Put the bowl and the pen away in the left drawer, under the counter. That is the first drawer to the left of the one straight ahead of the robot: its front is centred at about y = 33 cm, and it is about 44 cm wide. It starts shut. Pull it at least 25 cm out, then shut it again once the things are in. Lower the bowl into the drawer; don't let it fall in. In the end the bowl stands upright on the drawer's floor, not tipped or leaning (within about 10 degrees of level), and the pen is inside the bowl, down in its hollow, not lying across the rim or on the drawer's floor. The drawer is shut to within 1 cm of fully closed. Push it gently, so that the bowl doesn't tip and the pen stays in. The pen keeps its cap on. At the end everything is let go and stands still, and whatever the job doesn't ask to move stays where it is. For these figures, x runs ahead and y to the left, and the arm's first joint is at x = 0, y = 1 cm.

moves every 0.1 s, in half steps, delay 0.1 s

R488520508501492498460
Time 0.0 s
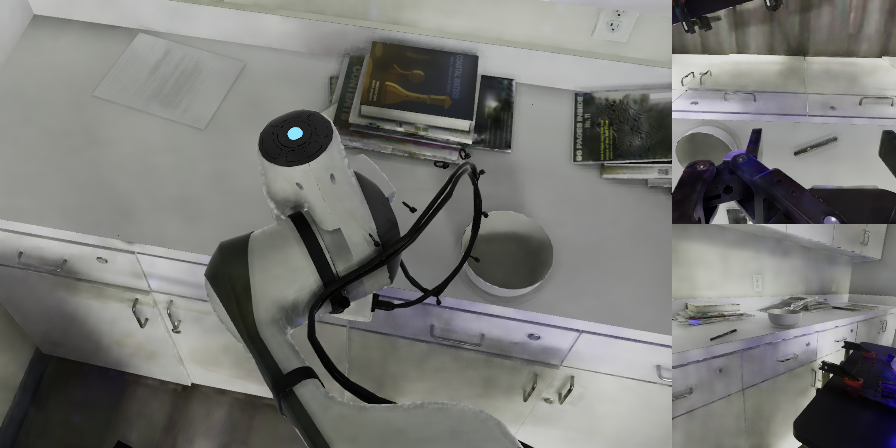C557 R503714368510599509402508520088e546655252

R478542518505484497460
R458580533508468493460
R444610545510456490460
R433634554512448489460
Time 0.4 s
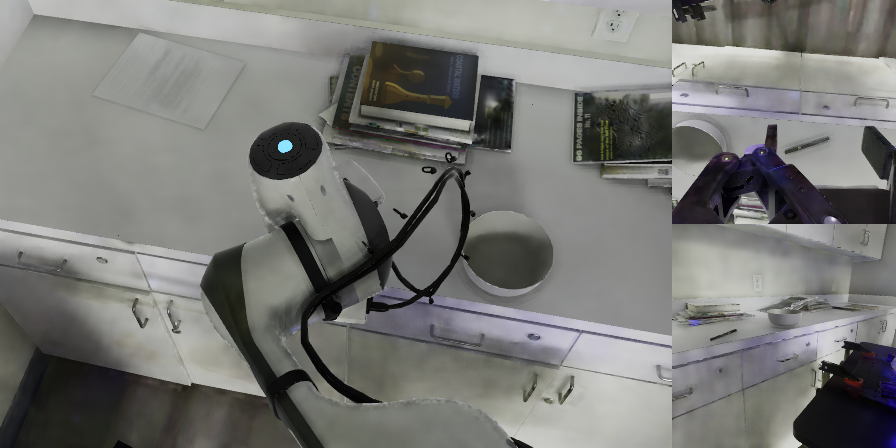C557 R498722371510599513401509509058e545654255

R428644561513442487470
R424648562514440486479
R423650564514438486488
R419650563513438487500
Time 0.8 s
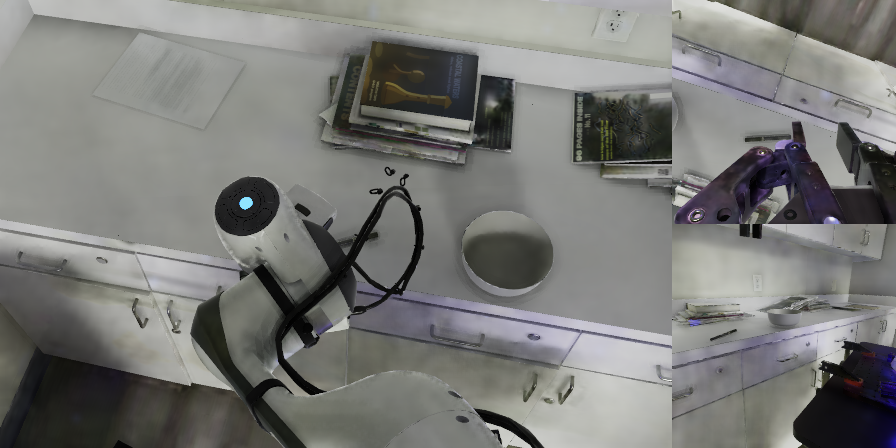C557 R487744379511596524403516482028e542650266

R419650563510438488500
R418650567510438488500
R418648570509440489500
R435608553505460497500
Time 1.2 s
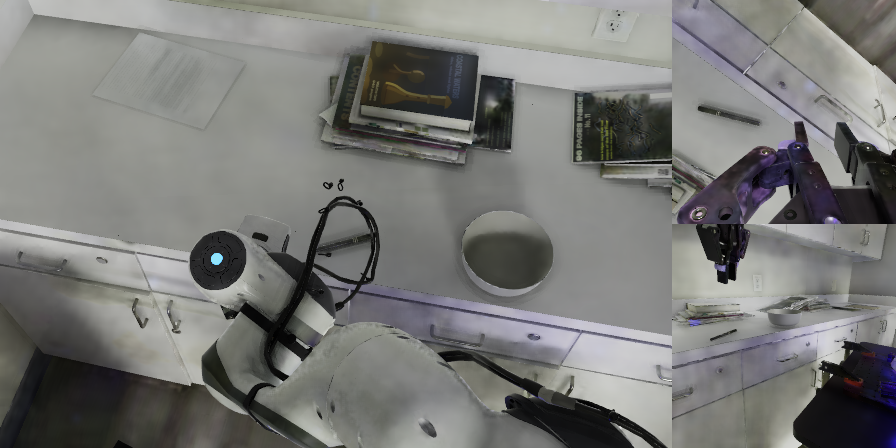C557 R478765387511593536416528454028e537647286

R433598549503466500500
R441566542503474502500
R433576552506468499500
R441564542503474502500
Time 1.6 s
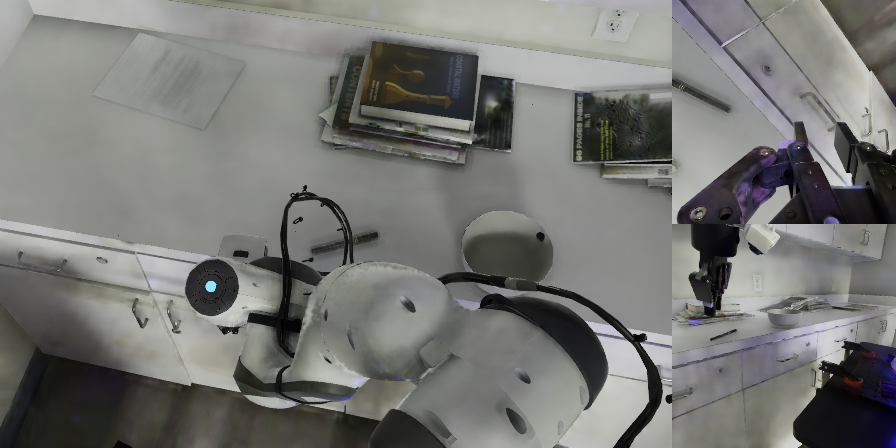C557 R471779392508591540426532441028e535648308

R435590553504468501500
R432614566507460498500
R431640580509452495500
R428660586509448492500
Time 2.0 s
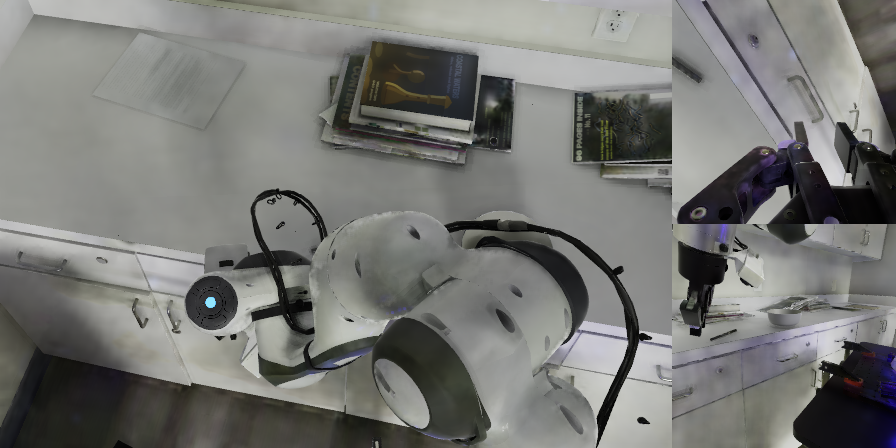C557 R464791399501589545441537428028e536656329

R431670593510446490500
R431672599512446489500
R438662599513448490500
R444652599513450490500
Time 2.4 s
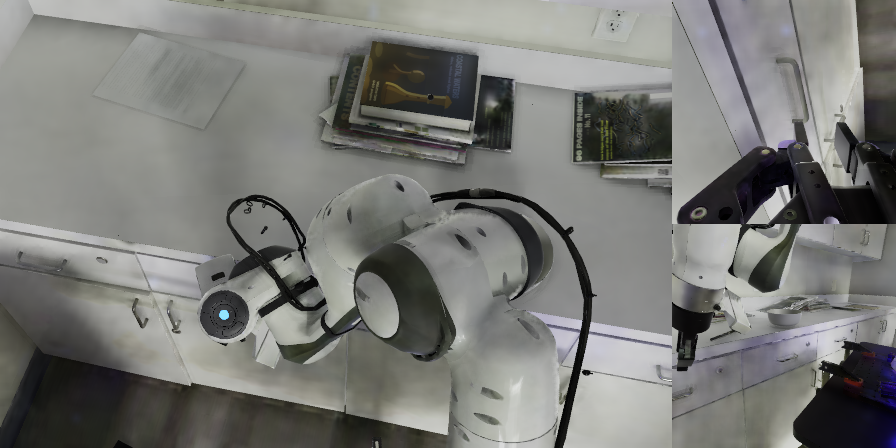C557 R457815409492588548465542417028e533673350

R455620585512458492500
R461592571511466493500
R468554549507478498500
R475524534506484499500
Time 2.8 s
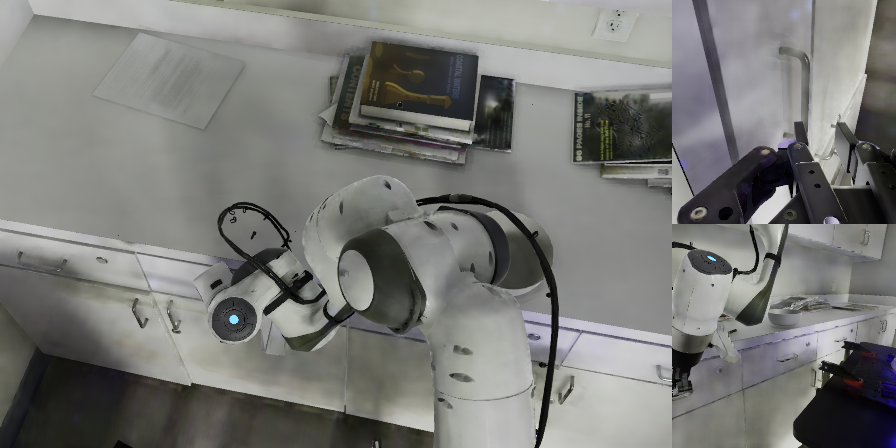C557 R453831418488586550481547414028e530688361

R480504522504490501500
R486494517504492501500
R489492514503494500500
R491494511503494500500
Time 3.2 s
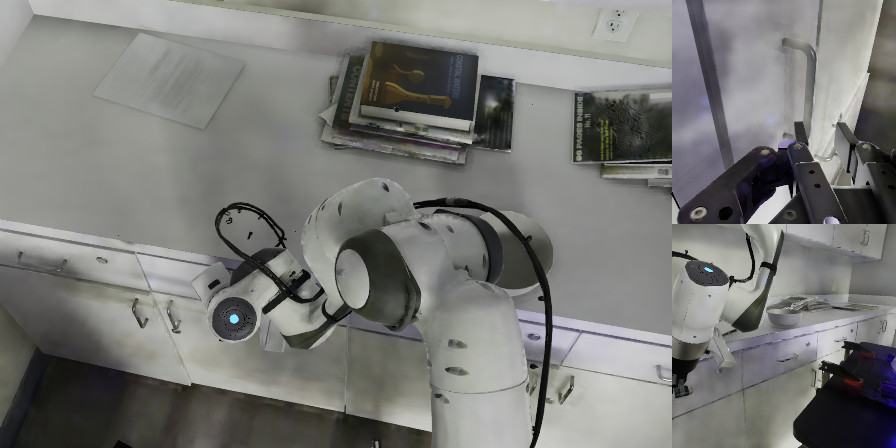C557 R451832420487585550483548414028e529692363

R495496509
R498496506
hold
hold
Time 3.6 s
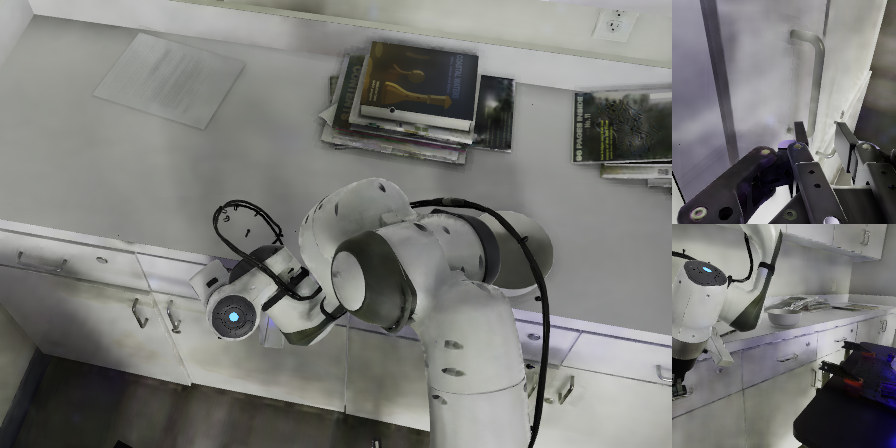C557 R450832421486585551484549414028e528692362

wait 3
R499514507
R496528515
R492542519
R487552523
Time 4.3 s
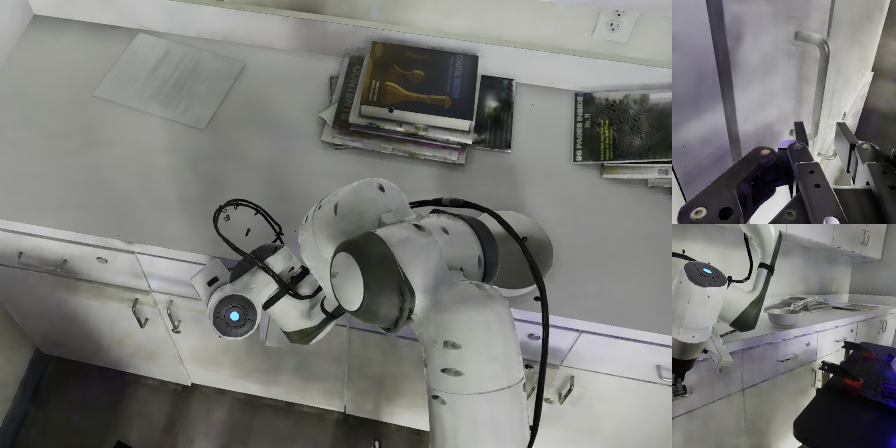C557 R451833422486585551485549414028e527694363

R485558522
R484556523
R486552524
R486548524
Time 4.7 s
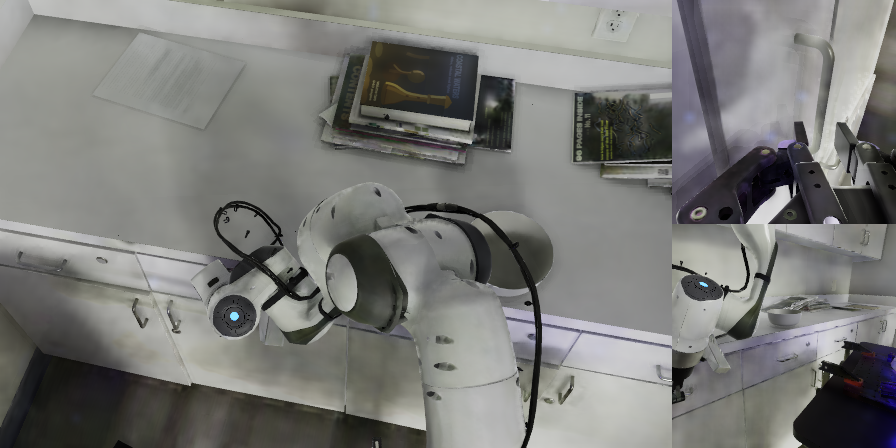C557 R450839425486585551485549414028e526699365

R489536517
R490526510
R492516504498500503472
R493510502499500502472
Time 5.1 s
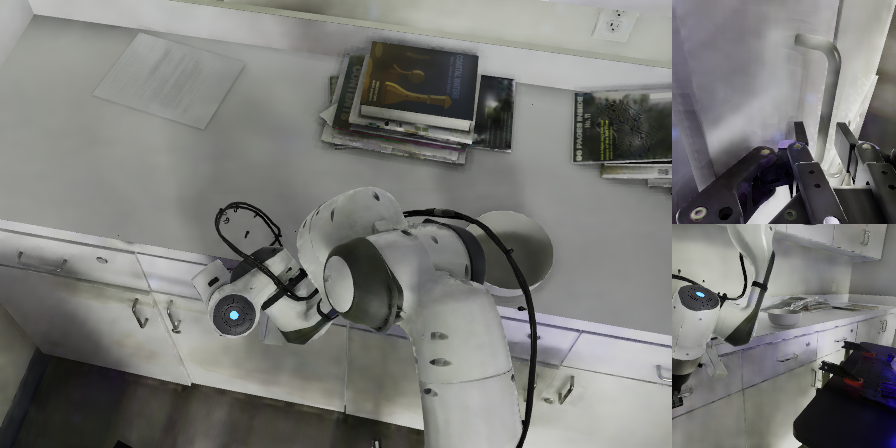C557 R449843427486585551485549414025e526703366

R494506501499500502475
R496506499499500502484
R493504479499500502491
R490504458499500502491
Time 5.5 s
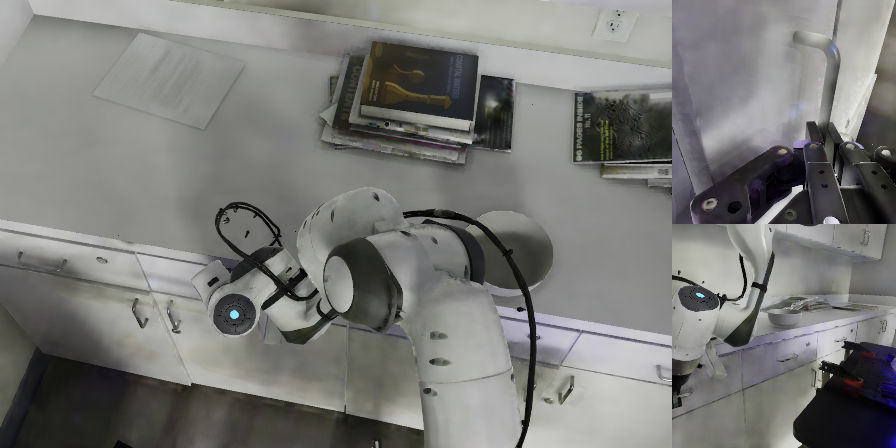C557 R449843427486585551485549414009e526703366

R483504422499500502491
R476504386
R469504347
R463504319
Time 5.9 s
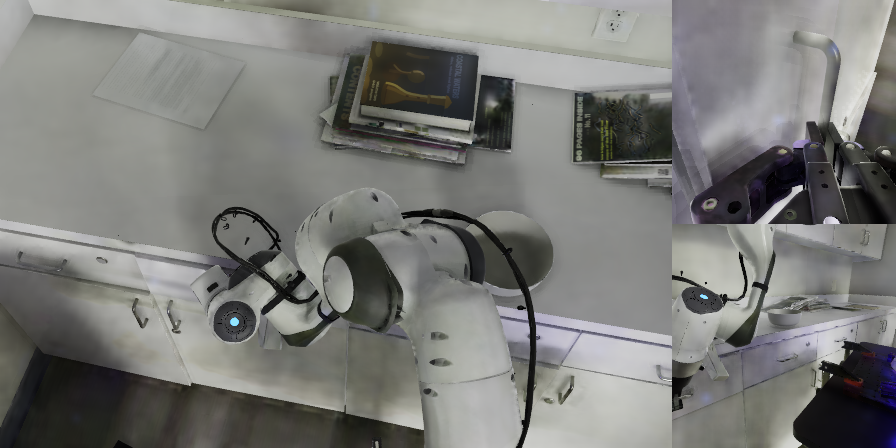C557 R448843421485584552485550415009e524701365

R461504305
R461504299
R461506302
R462506308
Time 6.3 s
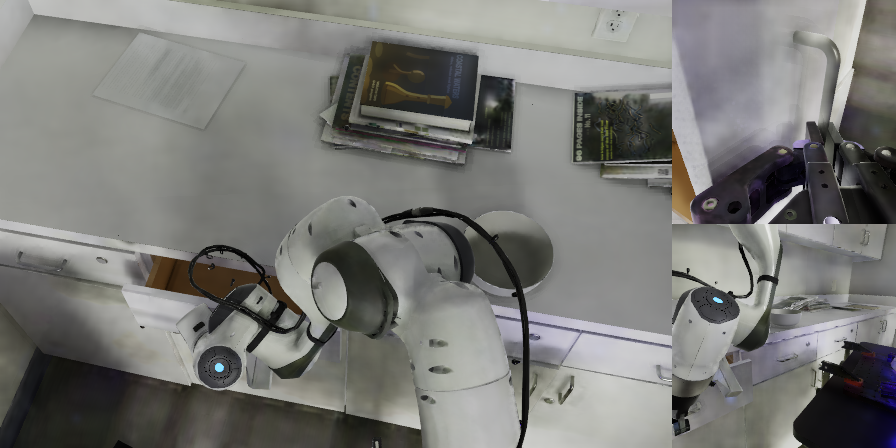C557 R444843400486584552485550415009e520696362

R462506314
R464506318
R467506330
R468506341
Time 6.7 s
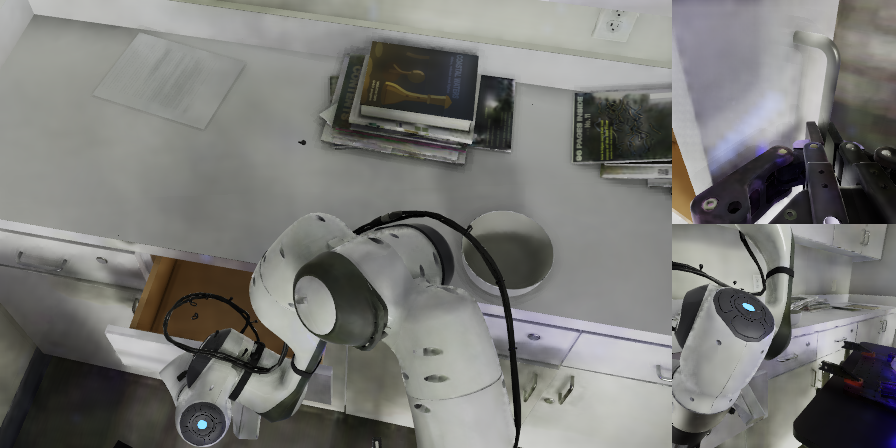C557 R439843378485584552485550415009e514693357

R474506366
R478506390
R484506423
R490506451
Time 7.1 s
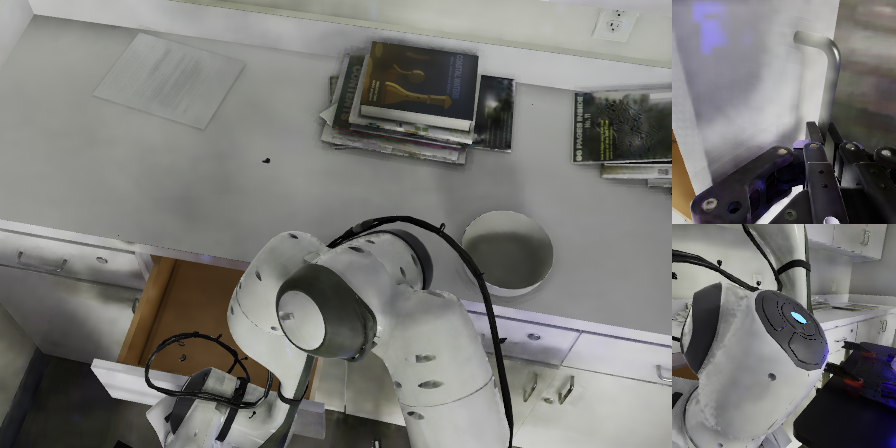C557 R437843364485584551486549414009e510692354

R493506467
R496506476
R496506476
R496506476
R495506478
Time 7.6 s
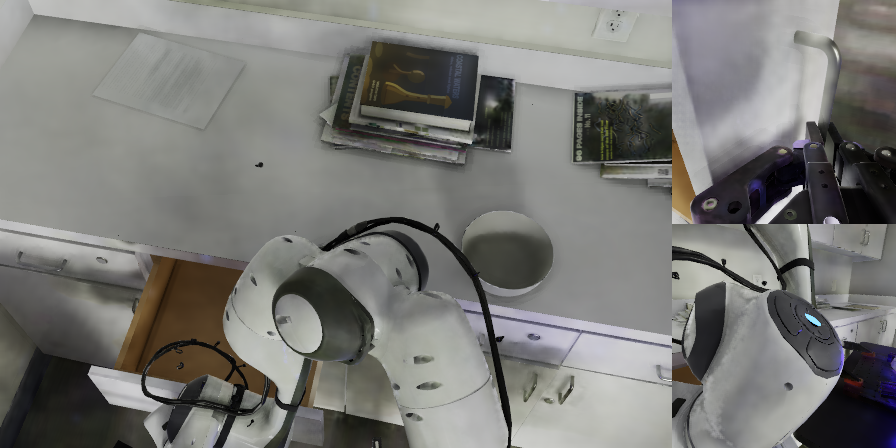C557 R436843362484585551486549414009e509692354

R496506479
R495506481
R497506482
R497506482
R497506482
R497506482
R497506482
R497506482
R497506482
R497506482
R497506482
R498504486498504499518
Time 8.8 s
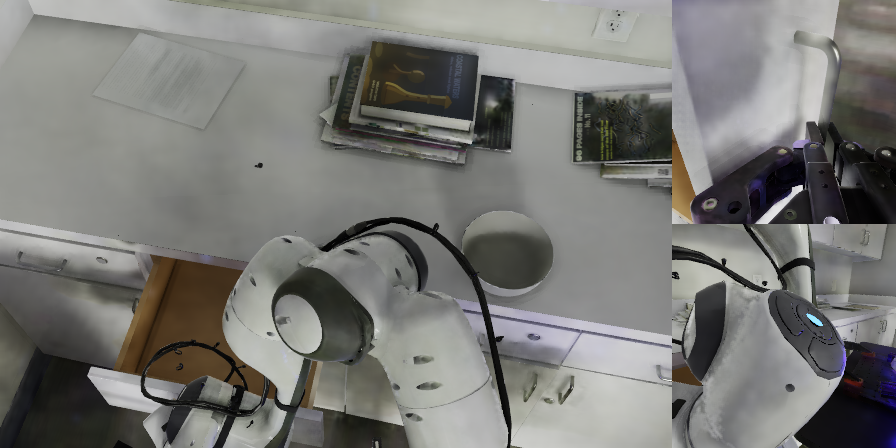C557 R436843362485585551486549414009e509692354

R498502490498504499518
R498500496498504499518
R504496508500504500509
R505470509493502505500
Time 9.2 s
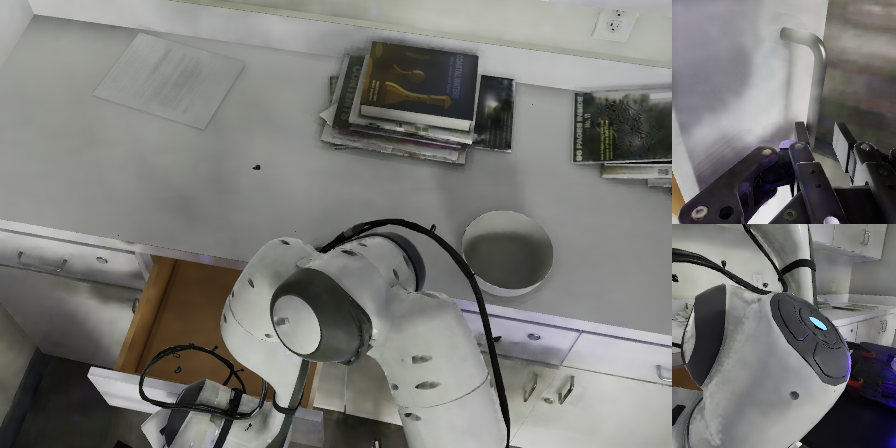C557 R435844360484585550486548414027e509692354

R505446504487500510500
R506404499473502509500
R508368496463502508500
R527330508449500506500
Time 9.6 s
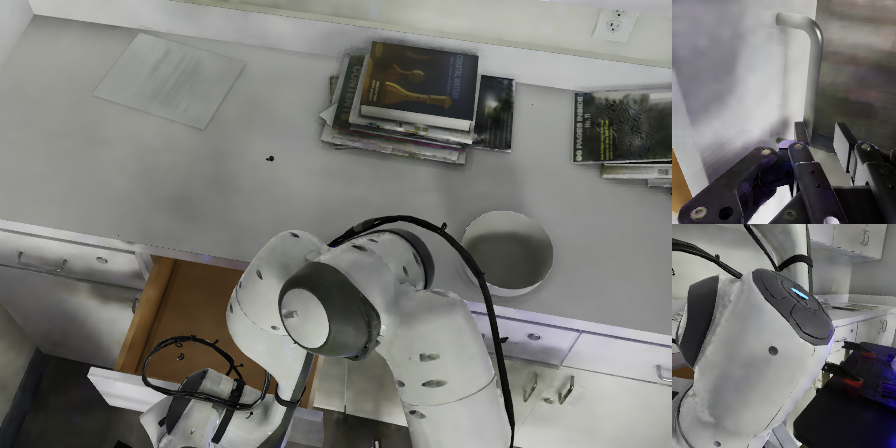C557 R432838358481590539483536408027e514688354

R545324518448500504500
R553352527461500504500
R579372548477492497513
R576418533489492494513
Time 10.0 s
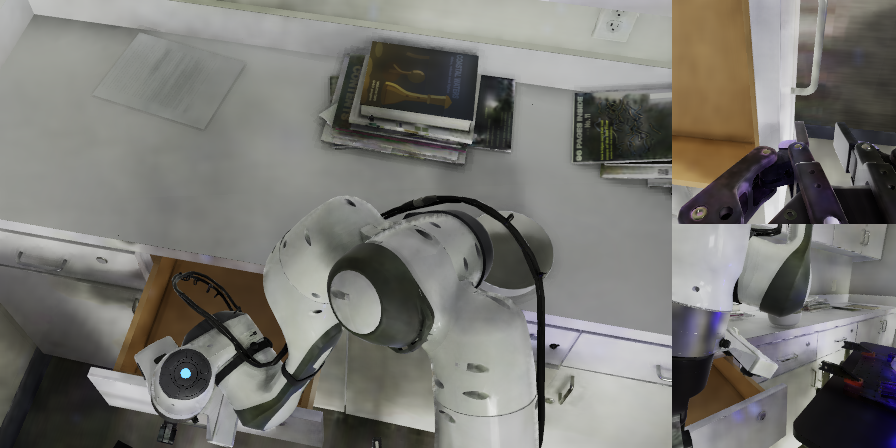C557 R433816362477596515482511402029e528676352

R590420544493486489511
R576440533498488490500
R599440562499484489500
R622446587501480486500
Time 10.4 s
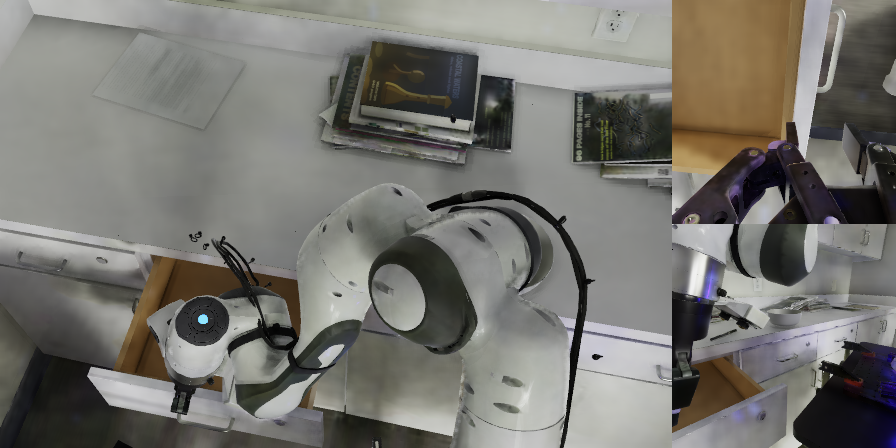C557 R440806369477597509488507401040e540669349

R645446611501476480500
R656448622501476480500
R657448621501474480500
R651450616498474480500
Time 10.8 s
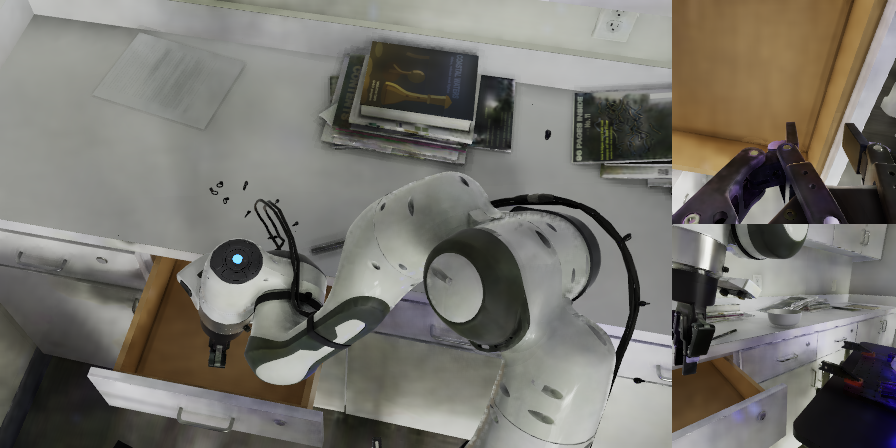C557 R457799388482598507499507400040e553667347

R642454617498474480500
R635458616497474482500
R631468618494472482500
R628476618493472484500
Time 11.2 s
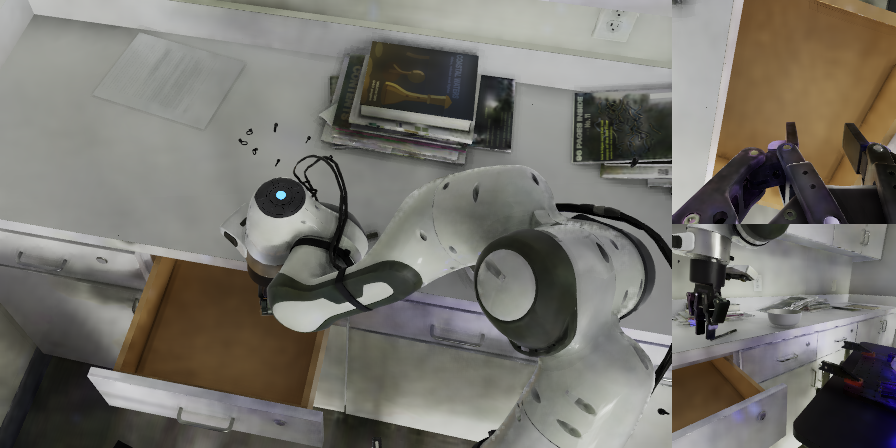C557 R477792408489599507512508401040e565667345

R627488620491472485500
R626500621490474487500
R622514616490476487500
R616522611489476488500
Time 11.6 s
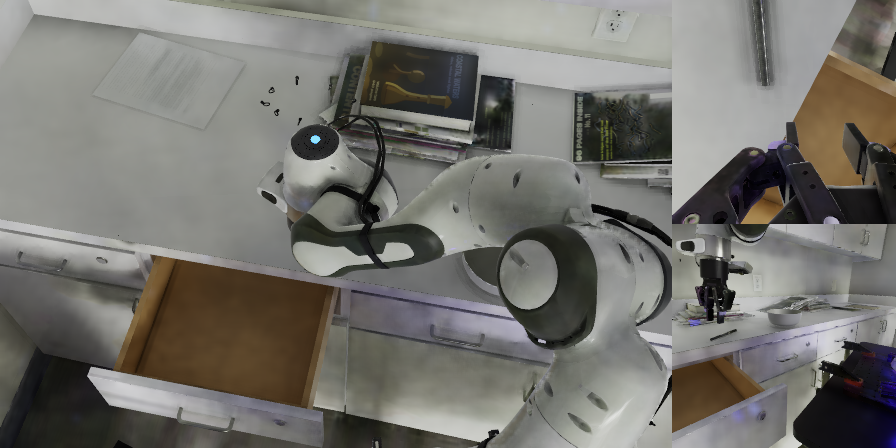C557 R495790427496600505525505403040e571672347

R592524589490480490500
R572522570492484491500
R544514541493488492500
R527508521496492492500
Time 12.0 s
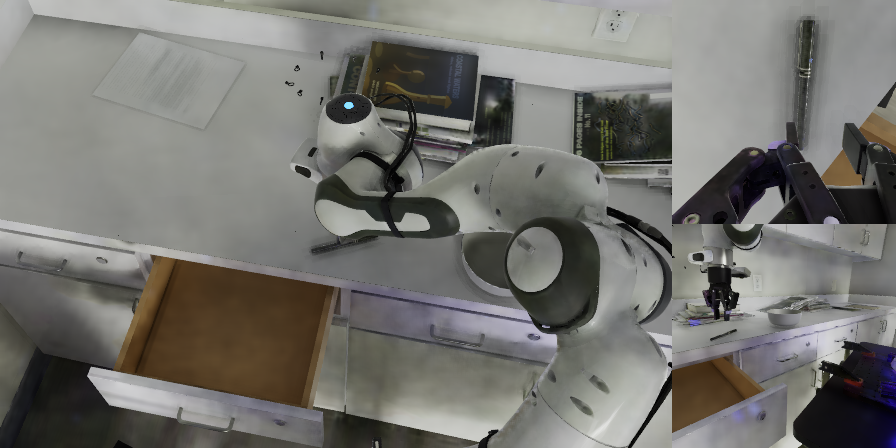C557 R506793439497600501532502405040e573678352

R519502508498494493500
R520498503499496492500
R524498502499496492500
R527498501499498492500
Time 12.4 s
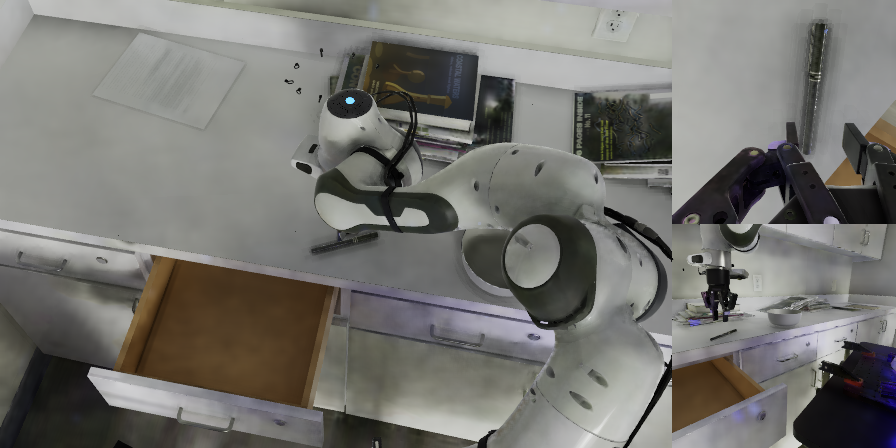C557 R505794440497600500534501406040e573679353

R524498502499498492500
R517498501
R510496500
R504496498
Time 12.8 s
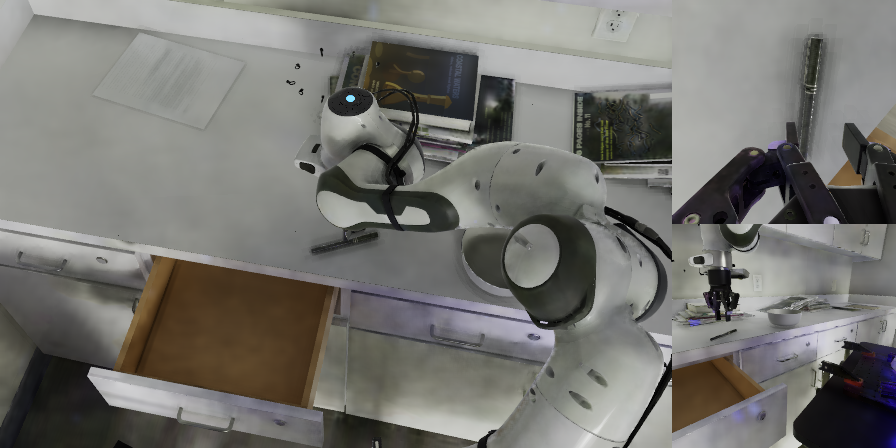C557 R508794440500600500534500406040e573680353

R501496498
R504496498
R504496498
R504498498
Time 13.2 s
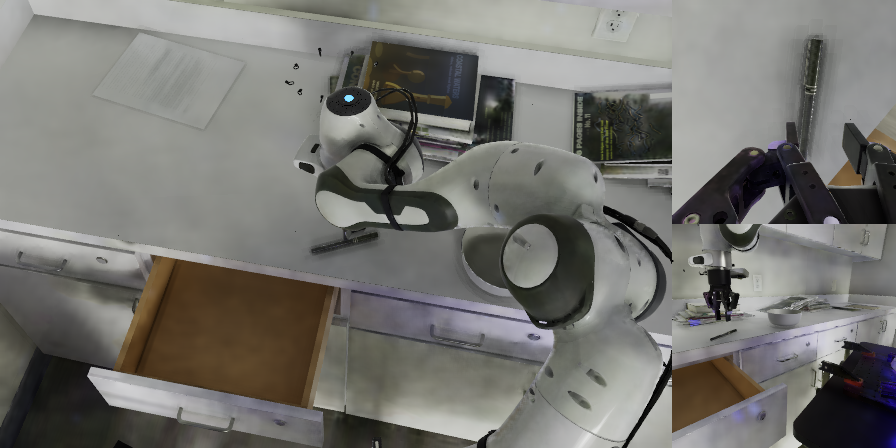C557 R508794440501600500535500406040e573679353

hold
hold
R498502496
R498502496
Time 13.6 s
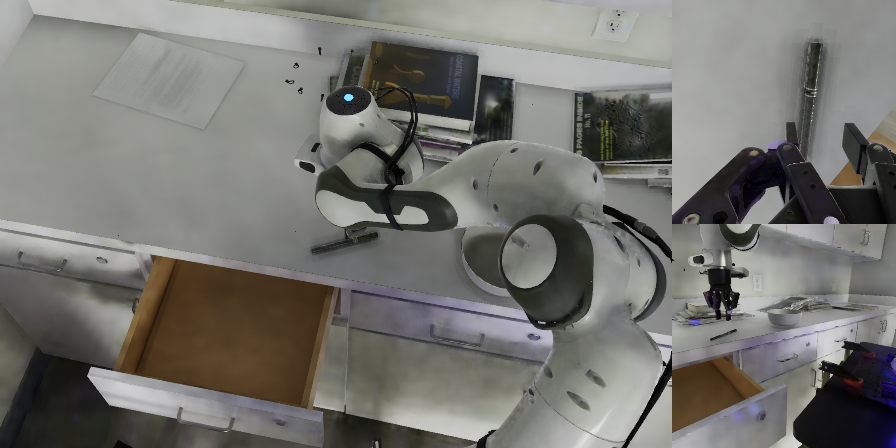C557 R508794440501600500535500406040e572679353

R498500496
R500522497499506502500
R498542499500510503500
R496560502500514503500
R489570507502516504500
R484570507503512505500
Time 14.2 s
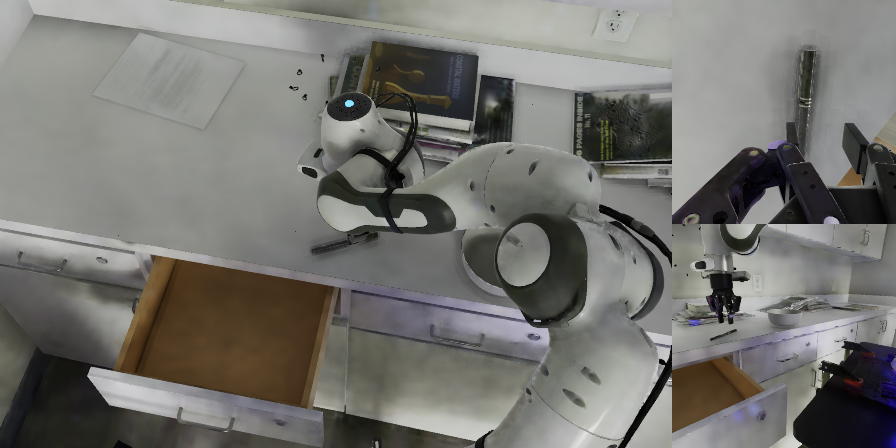C557 R510799439503600499531498405040e572680354

R480566509502508507500
R478552511502506507500
R478540511502504510500
R479526514504504508500
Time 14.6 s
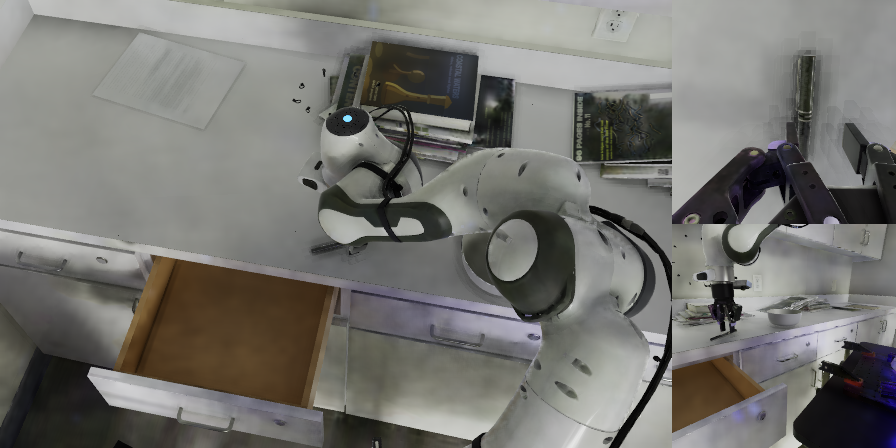C557 R510806438504600499530497405040e571682356

R480518515504504508500
R480514515502504507500
R480514515502506507500
R480514515502506507500
R480514515502504507500
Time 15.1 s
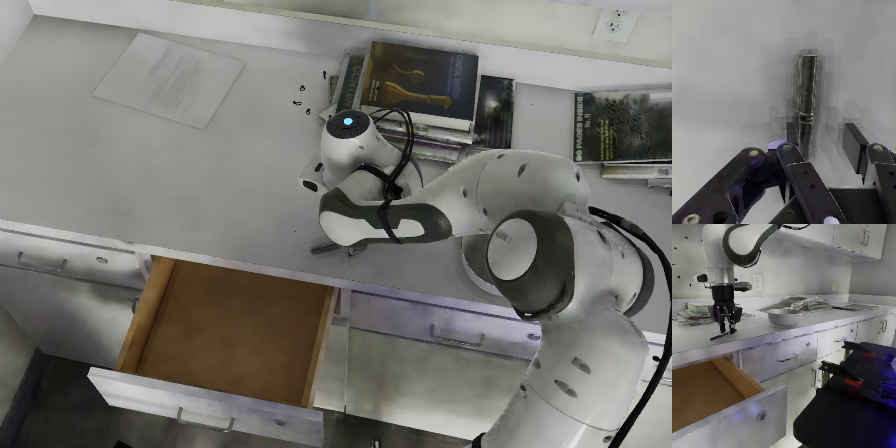C557 R510806439504600499529498404040e571683357

R482514513502504507460
R485512509501502506460
R491508505502502504463
R496502502500500503472
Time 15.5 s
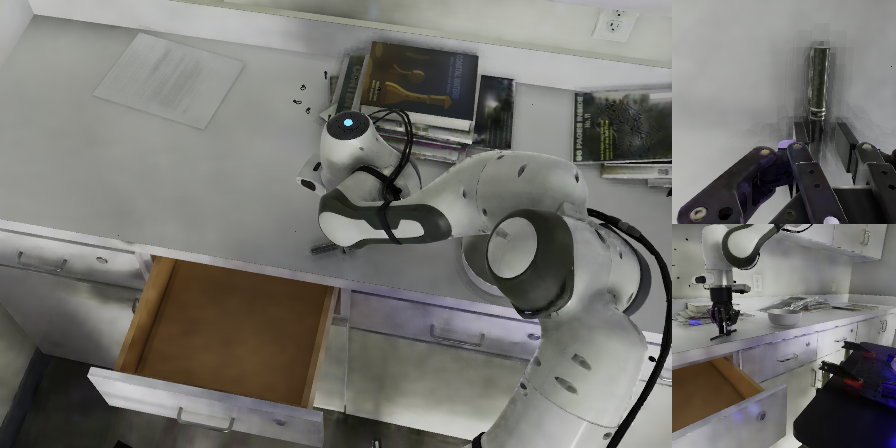C557 R508808440501600500528500404019e571685358

R500496500500500500481
R499492494500500500490
R501466493500514500491
R501440493500528500491
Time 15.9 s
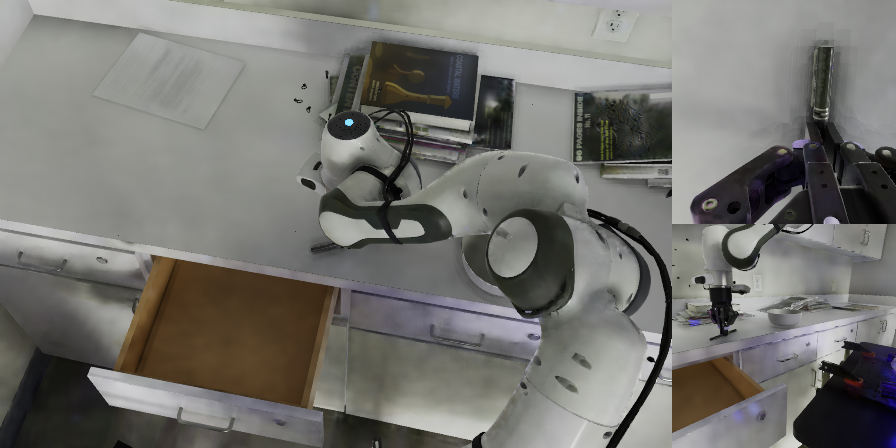C557 R508808441500600500526500403009e571685358

R506404492500548500491
R516372487498562499491
R536362480497572498491
R552364470495574493491
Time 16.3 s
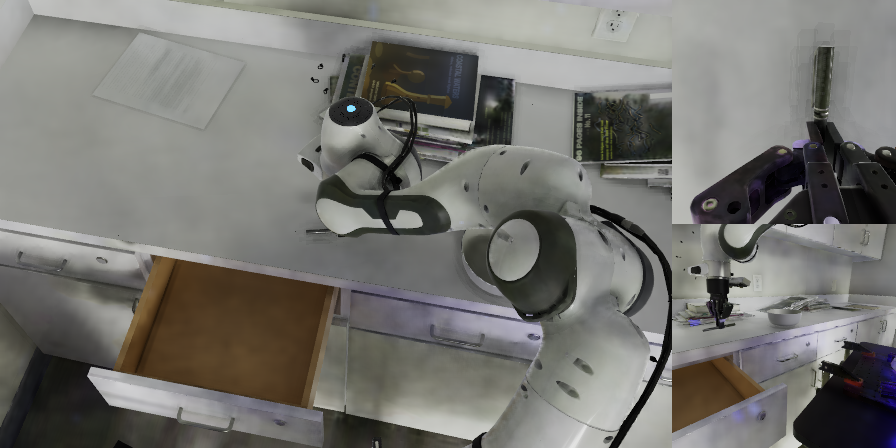C557 R506796444497600502498502400009e570680355

R572384458493576492491
R584404447492578494491
R600428439492578494491
R612444436492578494491
